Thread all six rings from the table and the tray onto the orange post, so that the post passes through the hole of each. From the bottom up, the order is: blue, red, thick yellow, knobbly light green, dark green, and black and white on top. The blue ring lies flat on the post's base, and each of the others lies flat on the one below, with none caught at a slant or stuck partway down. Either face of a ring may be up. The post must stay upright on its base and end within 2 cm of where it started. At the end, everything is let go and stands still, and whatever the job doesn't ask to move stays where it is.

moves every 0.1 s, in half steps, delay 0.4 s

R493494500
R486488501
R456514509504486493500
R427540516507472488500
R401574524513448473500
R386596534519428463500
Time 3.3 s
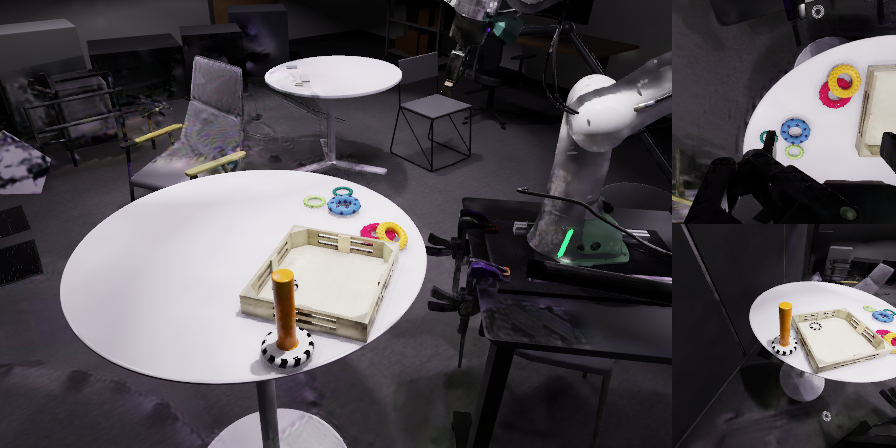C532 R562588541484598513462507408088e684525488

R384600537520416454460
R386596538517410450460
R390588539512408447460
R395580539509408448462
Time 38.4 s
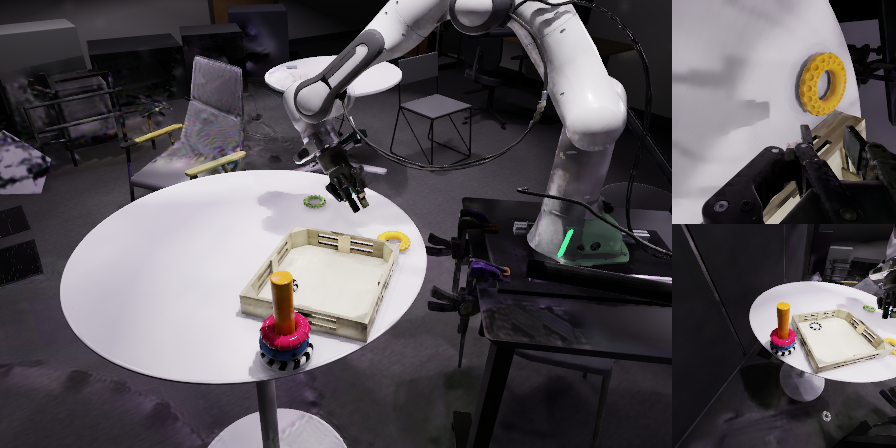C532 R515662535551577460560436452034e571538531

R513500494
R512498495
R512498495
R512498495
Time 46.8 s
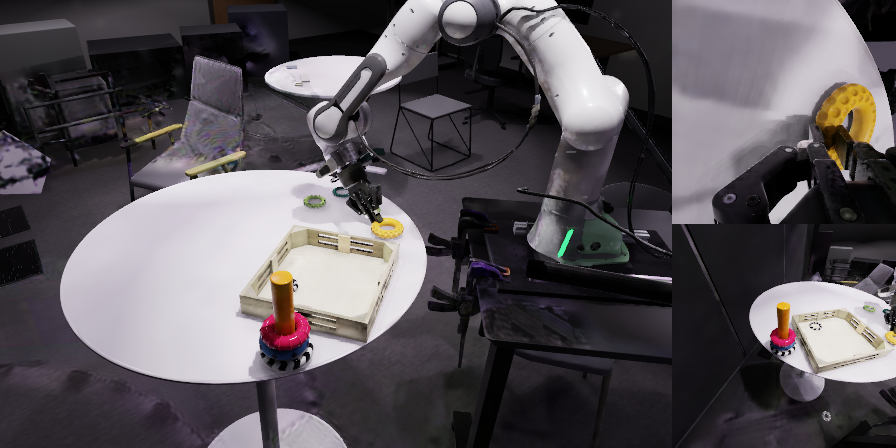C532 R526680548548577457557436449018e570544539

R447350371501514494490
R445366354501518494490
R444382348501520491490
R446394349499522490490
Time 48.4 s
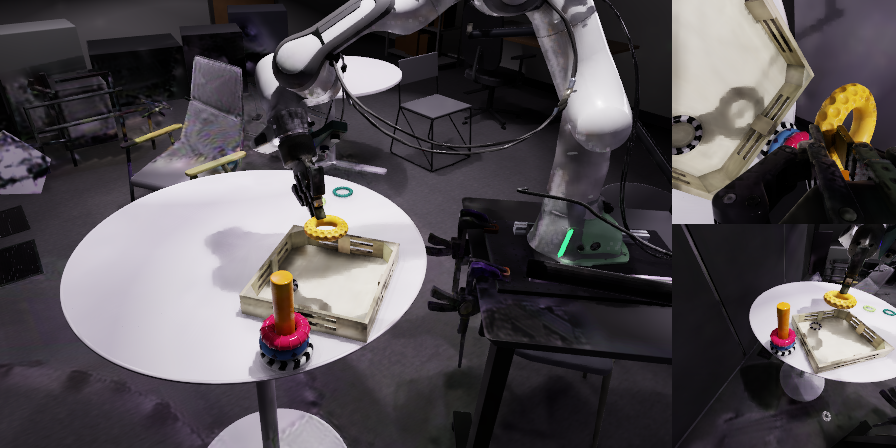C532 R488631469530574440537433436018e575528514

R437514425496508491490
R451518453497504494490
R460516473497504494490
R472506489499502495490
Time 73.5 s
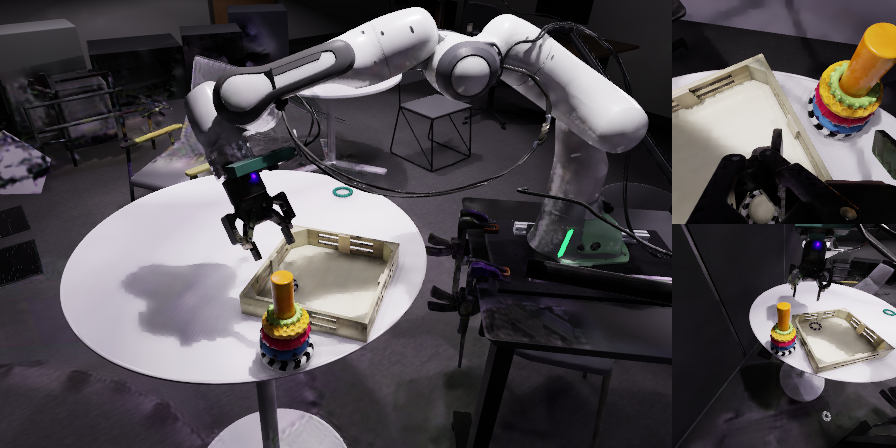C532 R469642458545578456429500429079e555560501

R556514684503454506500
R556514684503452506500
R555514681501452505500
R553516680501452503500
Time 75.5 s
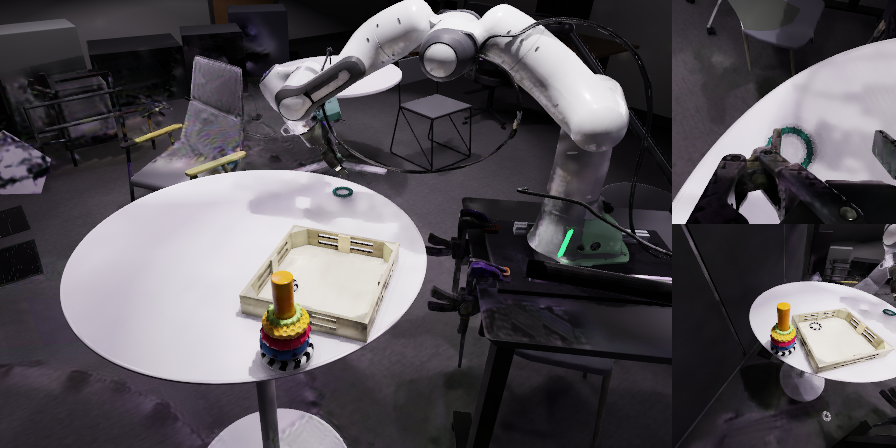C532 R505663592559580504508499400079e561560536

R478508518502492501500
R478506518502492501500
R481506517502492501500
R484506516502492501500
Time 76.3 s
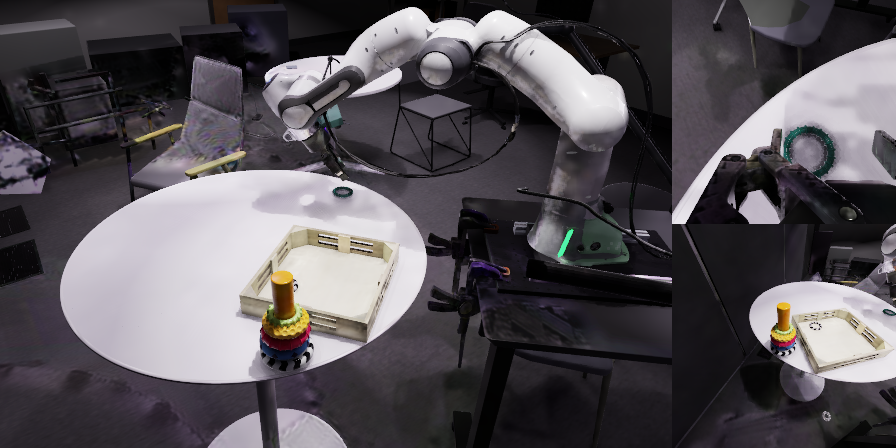C532 R504667595559581506511499401079e560564537

hold
hold
hold
R504498498
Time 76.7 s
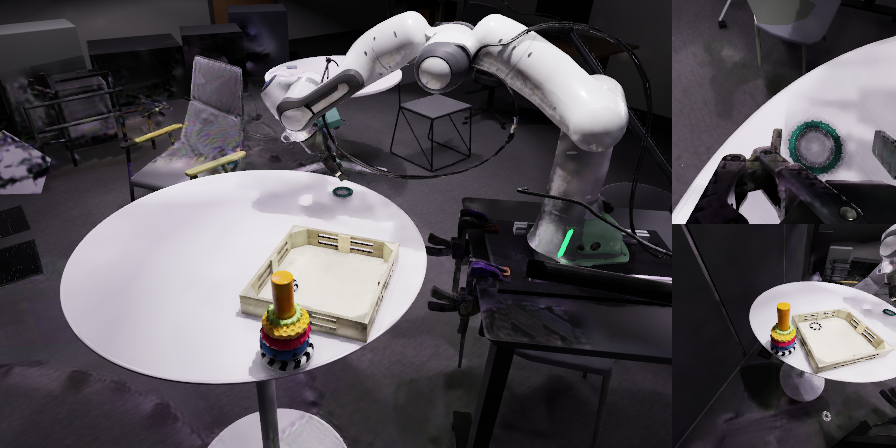C532 R503668596558581508513500401079e560566538

R504498498
hold
R504498498
R504498498
R504498498
R508520498
R511544497
R512562500
R509574501
R505570503
R501562503
R498546503
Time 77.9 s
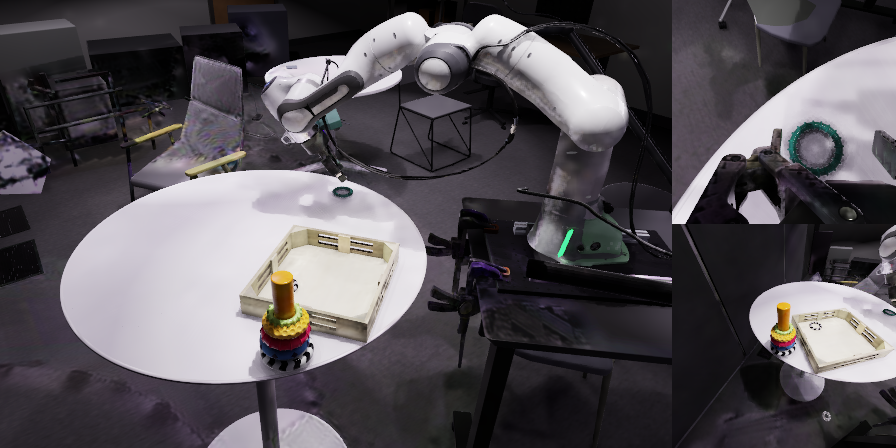C532 R504670596559580508514500401079e559567538

R494534503
R491522504
R490514506502504504500
R490510506502504504500
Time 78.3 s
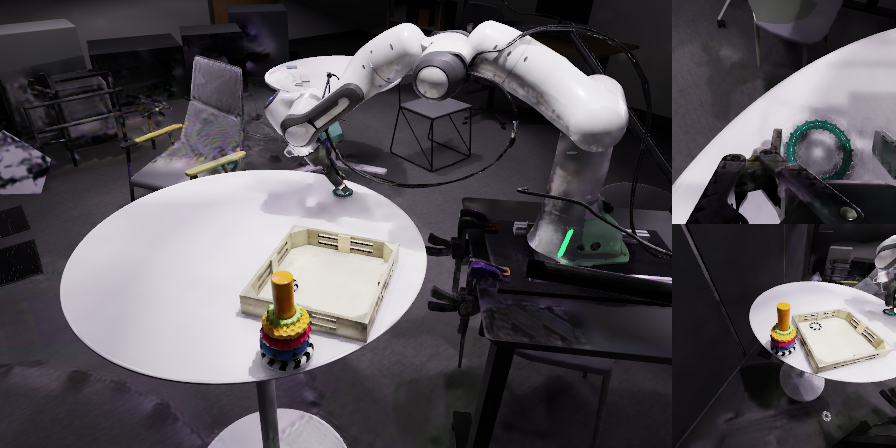C532 R506680596560580508515499401079e559571538

R490510506502504504500
R490510506502504504500
R490510506502504504500
R490510506502504504500
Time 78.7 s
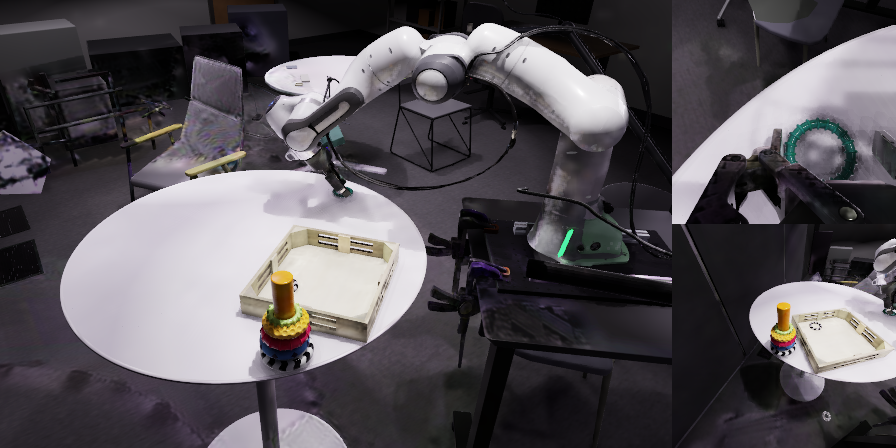C532 R506682596560580508515499401079e558572538

R491508504
R495506501
R496504500
hold
R498500496
R499500495
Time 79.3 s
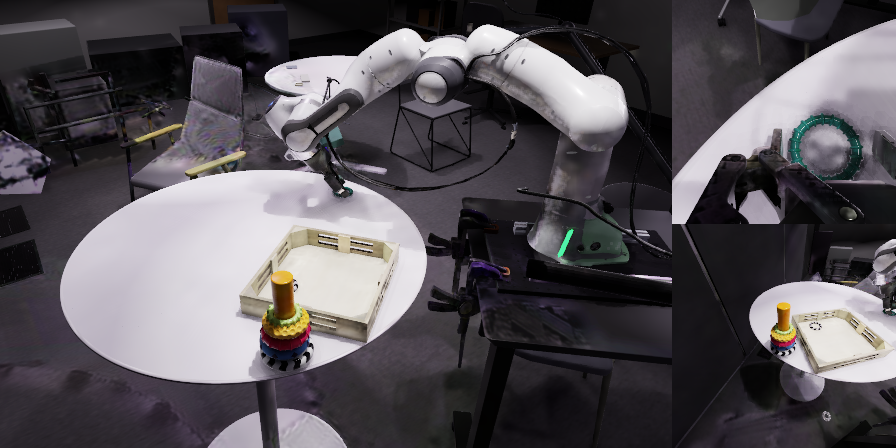C532 R505682597559580509514500401079e558573539

R501500494
R501500494
R502498497
hold
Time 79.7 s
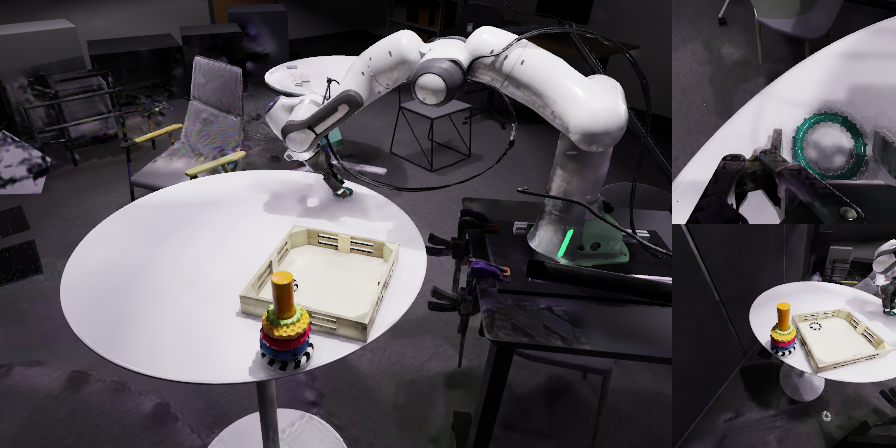C532 R505683597559580509514501401079e558574539

hold
hold
hold
hold
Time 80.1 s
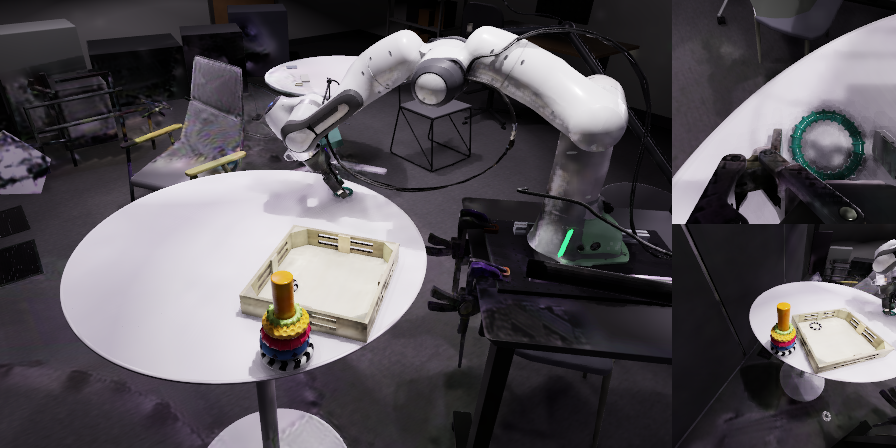C532 R504683597559581508513500401079e558574539

R501498498500500500467
R501498498500500500467
R501498498500500500469
R501498498500500500479
R503498499500500500481
R503498499500500500481
R503498499500500500481
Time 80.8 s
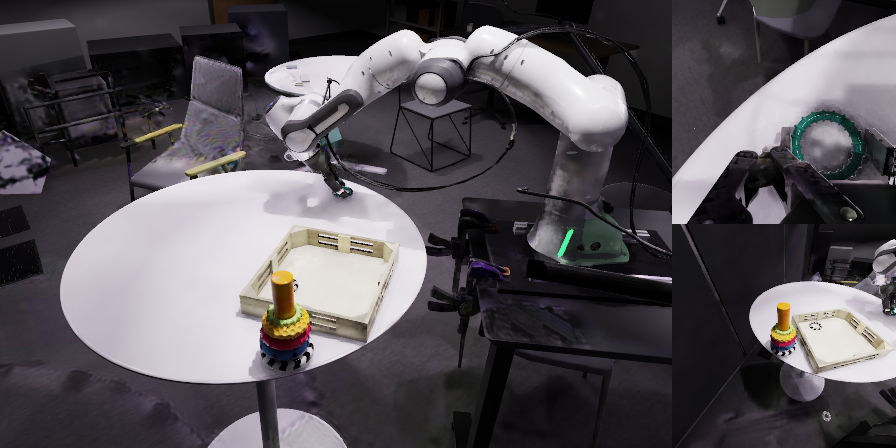C532 R504683597559581508513500401065e558574539

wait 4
R501472491
R497448485
R490420441500504500490
R486400400502506501490
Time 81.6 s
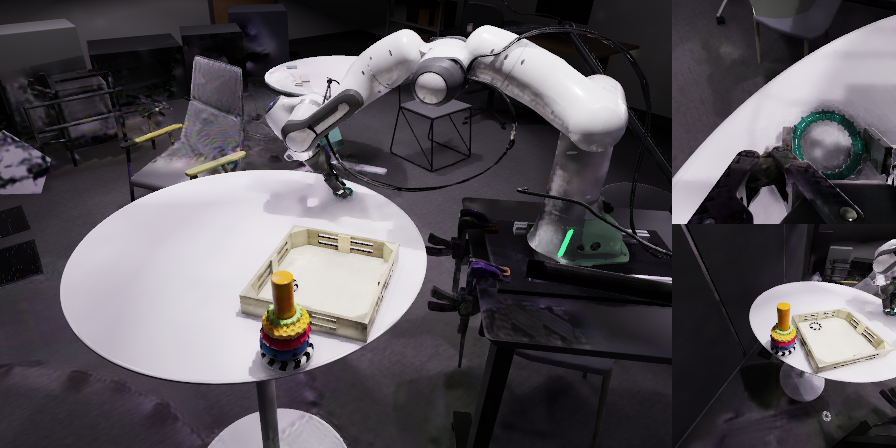C532 R505683597559581508513500401064e558573539

R483404352500512500490
R483414320499518502490
R486426307499524502490
R491434310499528502490
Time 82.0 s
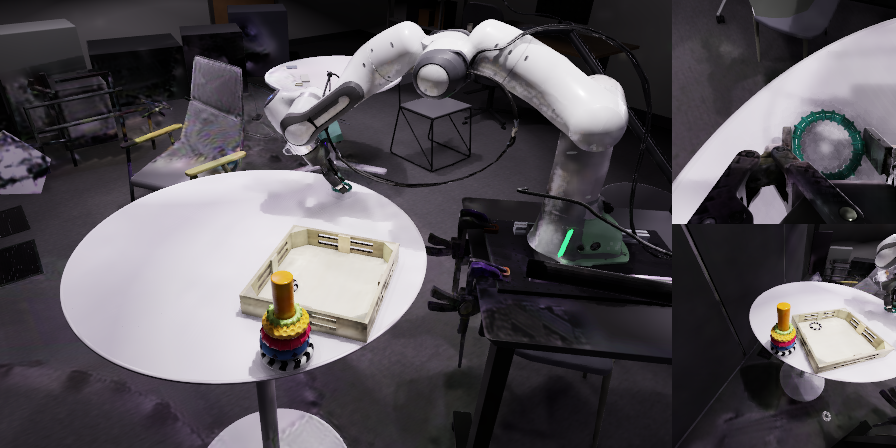C532 R503677594557582508513501401064e559568537

R491436318499532502490
R491436322499534502490
R487432325499538502490
R485432325499540502490
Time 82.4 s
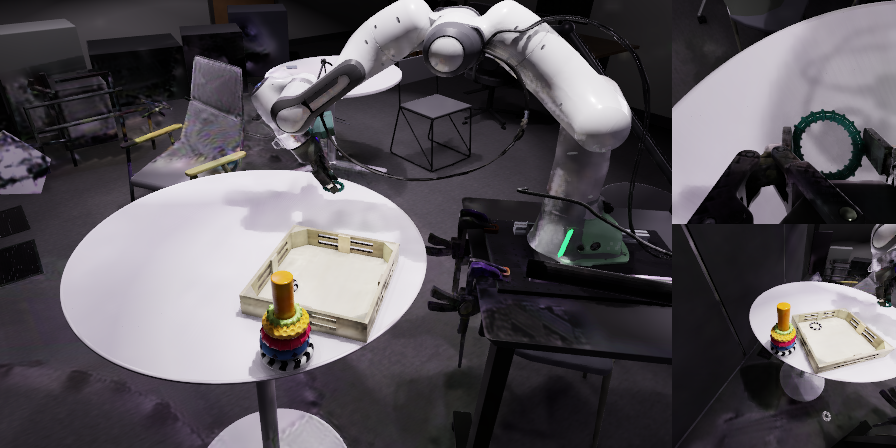C532 R497664568555583504504502400064e560554528

R482430326497542501490
R481430328498542499490
R478432329497542498490
R477432330498542496490
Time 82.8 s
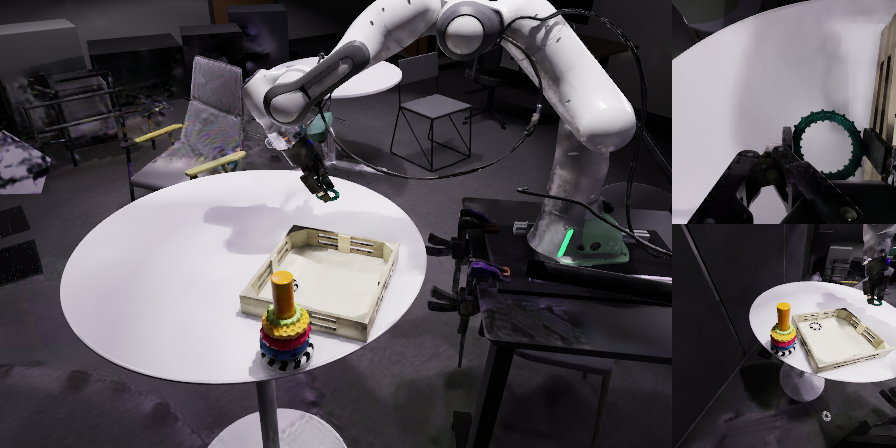C532 R493655539553585494487501401064e563545519

R476434329498542496490
R474436328496540495490
R472440327495538493490
R468444327495538493490
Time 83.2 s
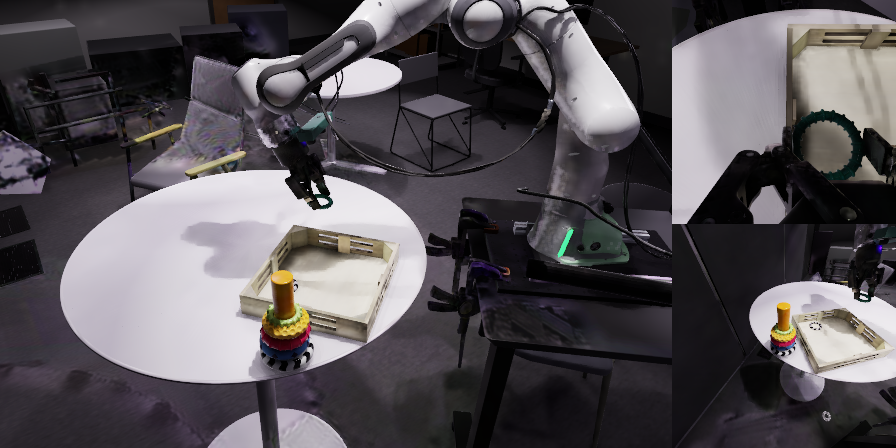C532 R489645511549585483466500406064e566539512

R463450327495536493490
R455454325494534494490
R451466327496530495490
R448476330496528495490
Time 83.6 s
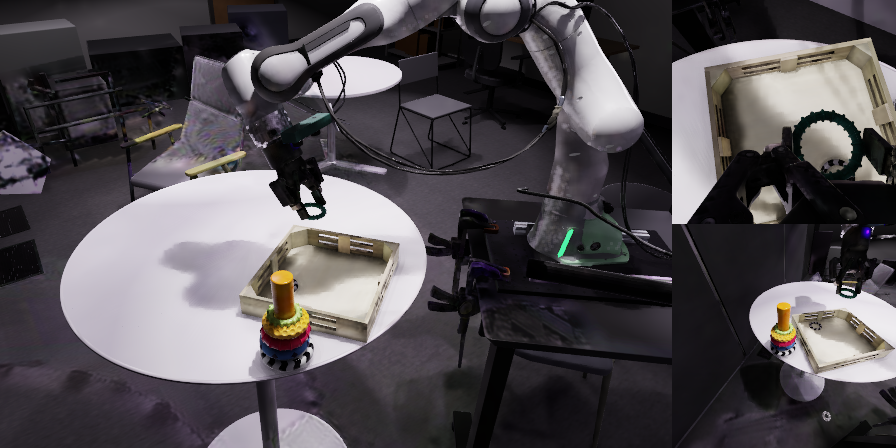C532 R486636483546584472448500415064e568536506

R448494346496522495490
R447510359494518494490
R449526388493514496490
R450536409495510497490
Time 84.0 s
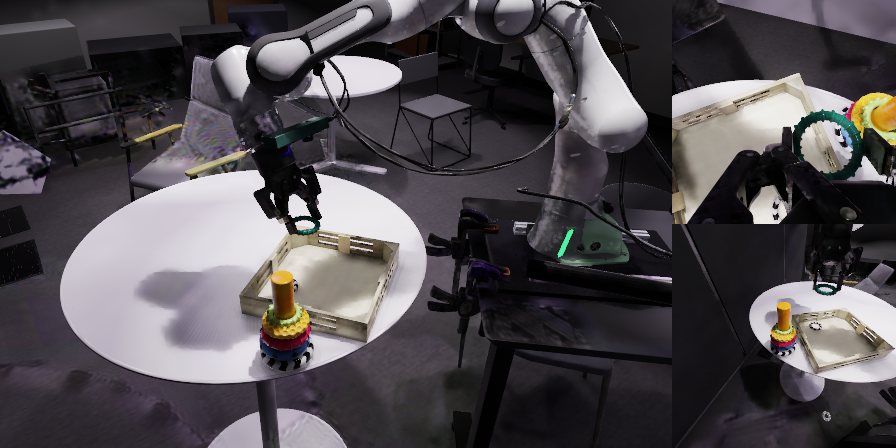C532 R483627452542583463433501426064e567536498

R456538440495506497490
R460534461494504499490
R465524477494504499490
R469514487
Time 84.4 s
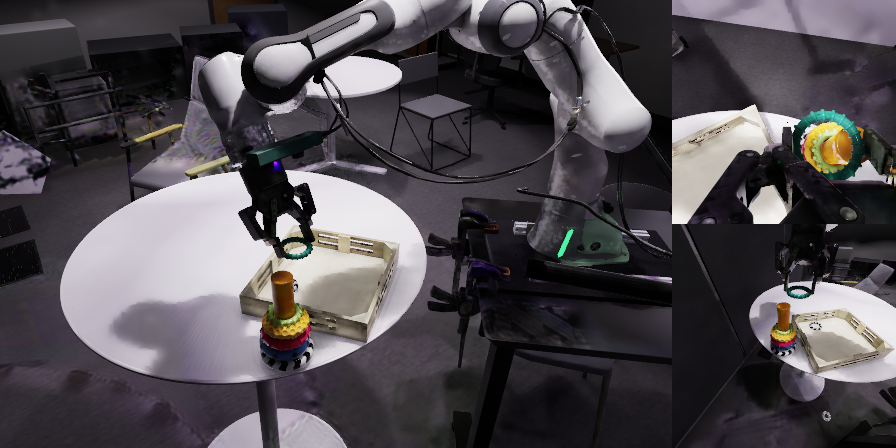C532 R481627434541582460428502430064e565540493

R471508490
R474504492
R477506492
R479506493
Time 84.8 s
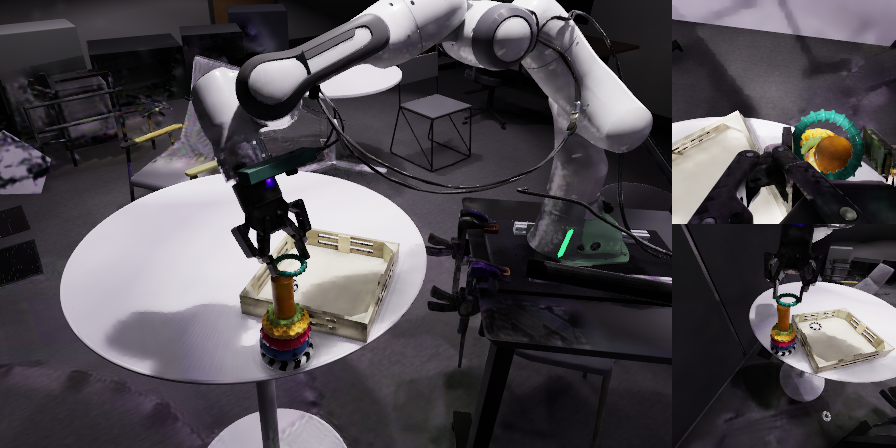C532 R479631429541582459427502431064e563545491

R481506494
R483500497
R485490498
R488484500
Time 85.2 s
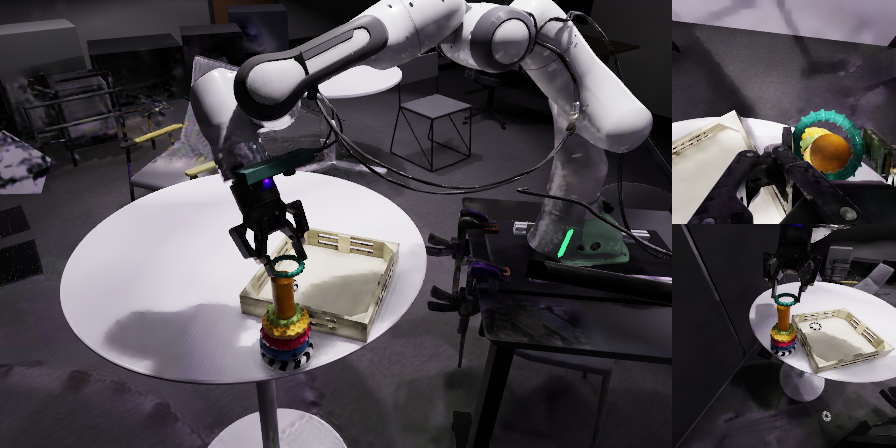C532 R478632428540581458427501432064e562546491

R492484502
R498490503
R501498503
R502502504
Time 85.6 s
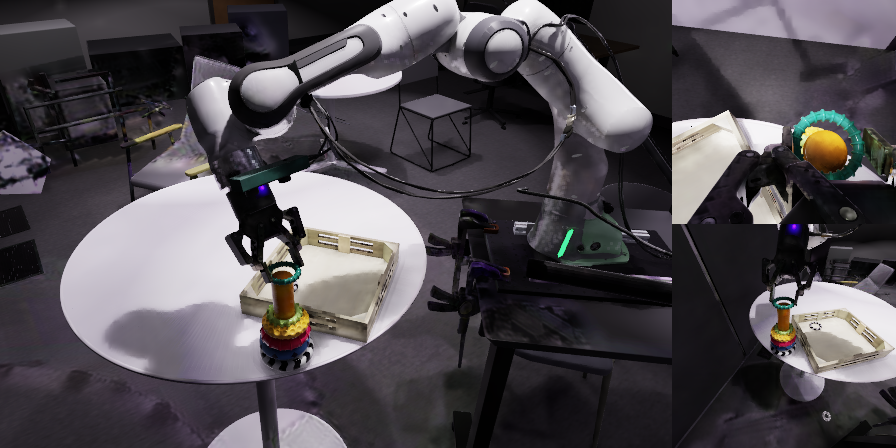C532 R476634428541580457426501432064e560550490

R503504502
R503502502
R504502500
R504502500
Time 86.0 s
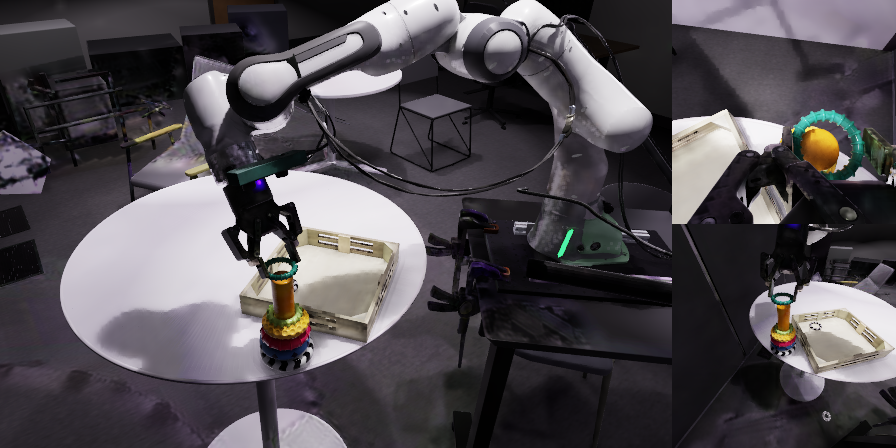C532 R475632428540580456426500432064e560550490

R504502500
R504502500
hold
hold
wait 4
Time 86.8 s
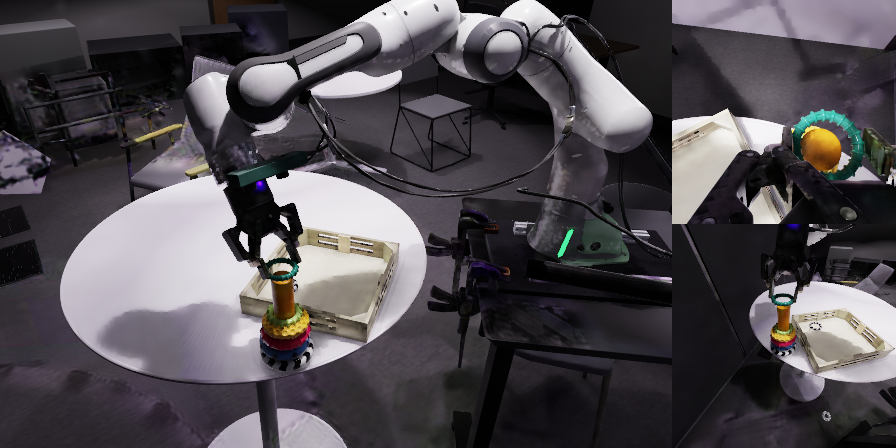C532 R475632428541580457427501432064e560550490

R499504502
R500512504
R500520504
R499526502
R497528501
R497530498
R496544500
R494558499
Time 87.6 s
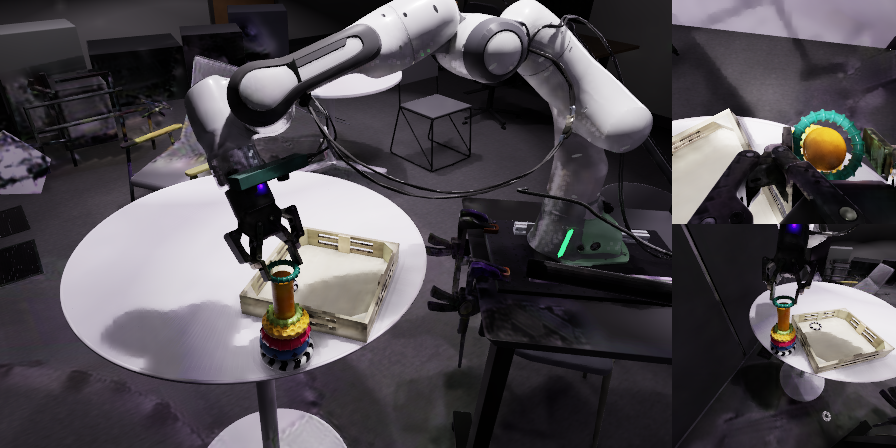C532 R476634428541580457426502433064e560550490

R495572497495496501490
R493582496494496499490
R491578495494496499490
R489570496493496500490
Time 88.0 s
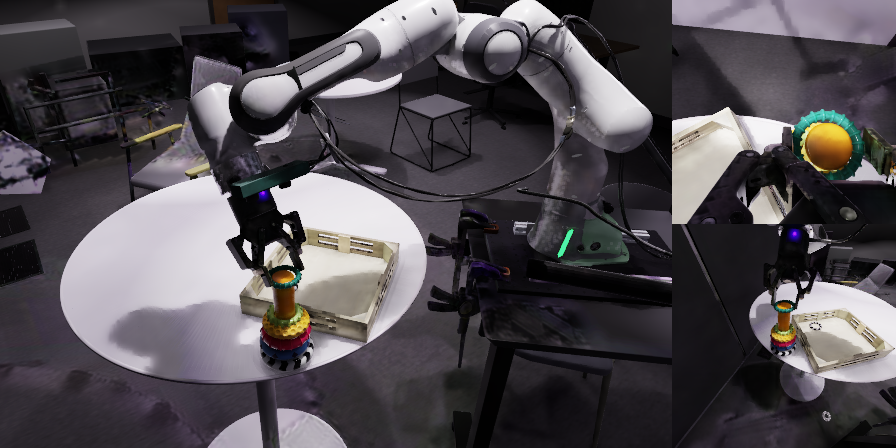C532 R476639429541581457425502433064e560551490

R484550496494496503490
R482534495494496503490
R482518495494496503490
R482510495494498503490
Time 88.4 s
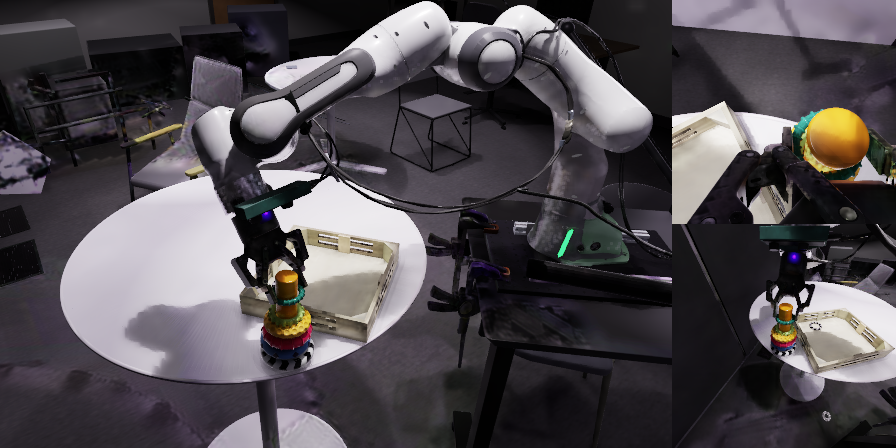C532 R478648429543579457426503433064e558554490

R482506495495498504514
R482506495495498504513
R484506496495496504513
R484506496495496504506
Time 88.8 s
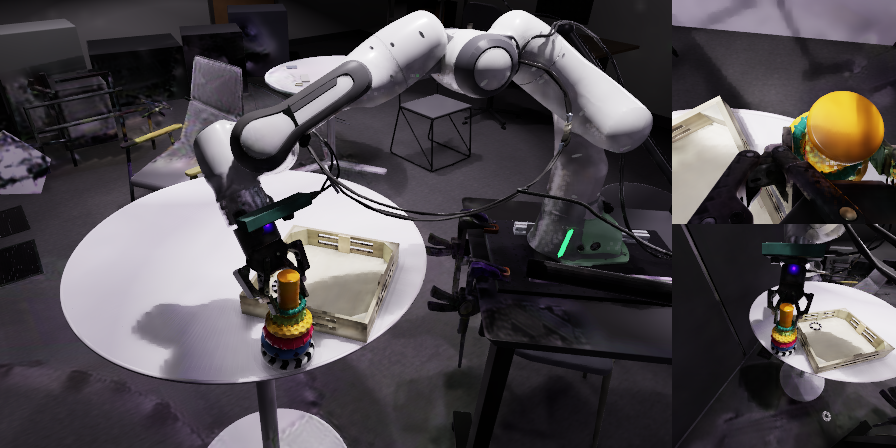C532 R478653429543579456426503433064e557557490

R486506497
R489506496
R493506496
R497502498
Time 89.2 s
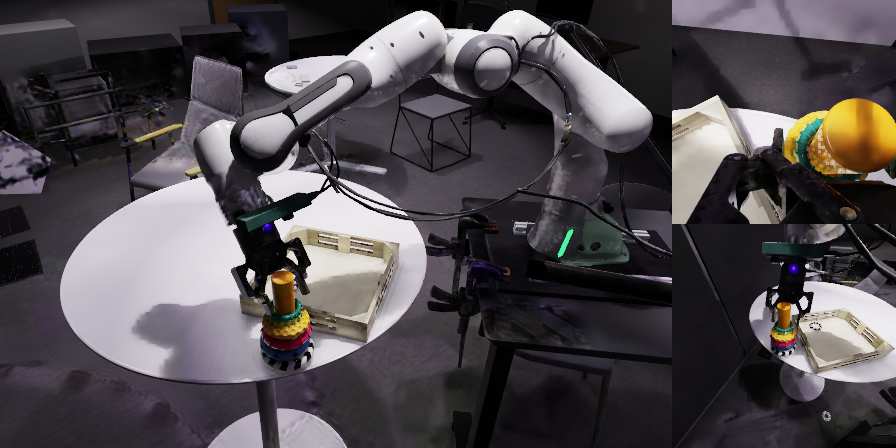C532 R477653429543579456426502433077e557557490

hold
R503496499
R504494500
R504496500
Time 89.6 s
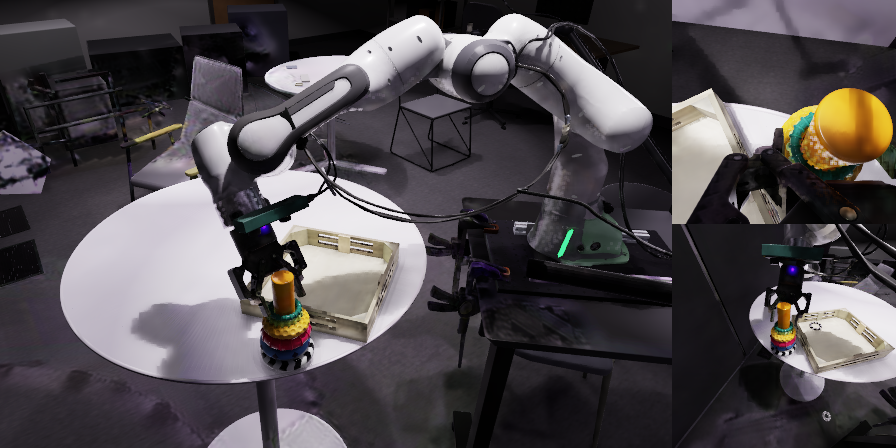C532 R475654428542579455427500432077e557559490

R505498503
R505498503
R505498503
R503498502
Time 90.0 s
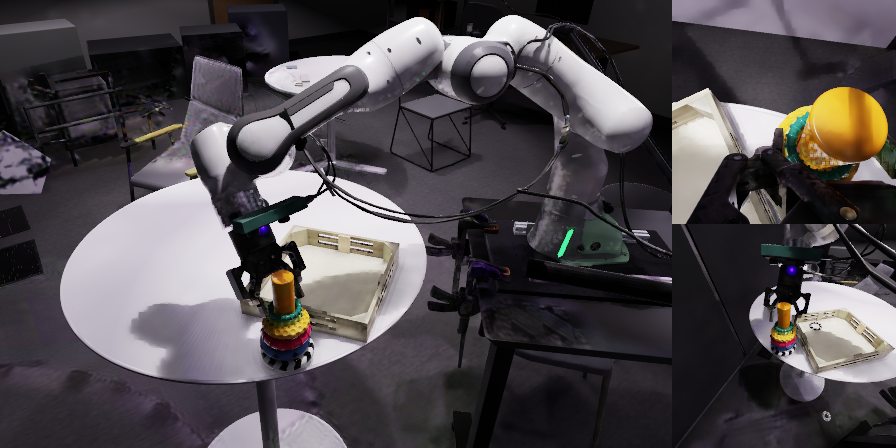C532 R475654428541579455427500432077e556560490

hold
hold
R491480516
R481462529
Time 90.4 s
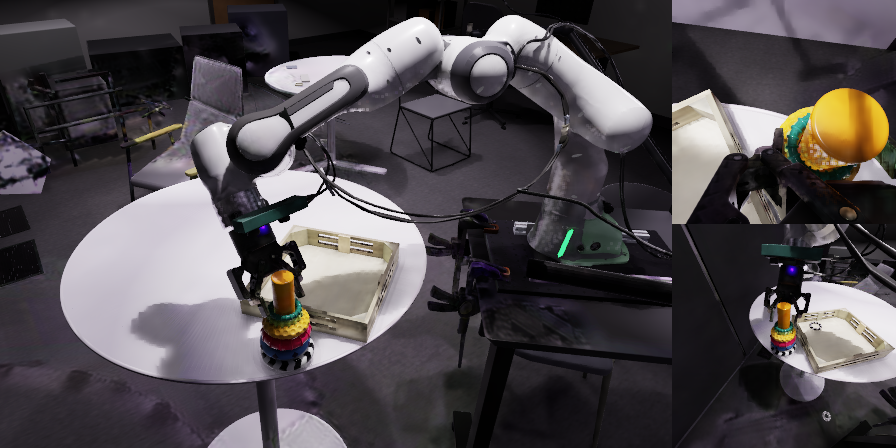C532 R475654428542579455427500432077e556560490

R470450552
R464448571503498502500
R471478594508490509500
R480508608512482516500
R489540632517468523500
R497556655523456529500
